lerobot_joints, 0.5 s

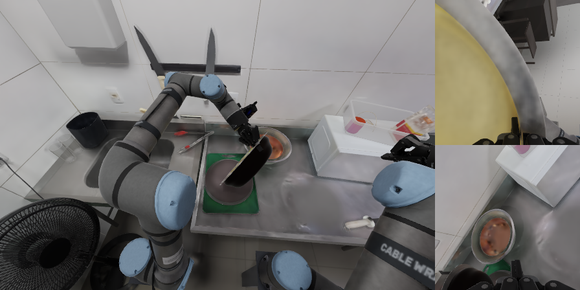R joints -121 -51 -96 -84 111 31, 237 -468 583, 68 0 -73, -60 -58 -55, 0. L joints -104 -107 -67 -142 40 54, 365 -158 432, -63 -63 -45, -33 -31 89, 5. Camera -65 -21 938, 65 4 -76, 7 -100 0
{"right_j1.pos": -121.1, "right_j2.pos": -51.0, "right_j3.pos": -96.3, "right_j4.pos": -83.9, "right_j5.pos": 110.6, "right_j6.pos": 30.6, "right_grip.pos": 0, "left_j1.pos": -103.9, "left_j2.pos": -106.9, "left_j3.pos": -66.7, "left_j4.pos": -142.0, "left_j5.pos": 40.3, "left_j6.pos": 54.1, "left_grip.pos": 6}

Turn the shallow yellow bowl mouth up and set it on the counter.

{"right_j1.pos": -122.7, "right_j2.pos": -49.6, "right_j3.pos": -94.1, "right_j4.pos": -83.0, "right_j5.pos": 109.4, "right_j6.pos": 30.5, "right_grip.pos": 0, "left_j1.pos": -109.7, "left_j2.pos": -108.9, "left_j3.pos": -58.4, "left_j4.pos": -135.8, "left_j5.pos": 51.2, "left_j6.pos": 46.9, "left_grip.pos": 0}
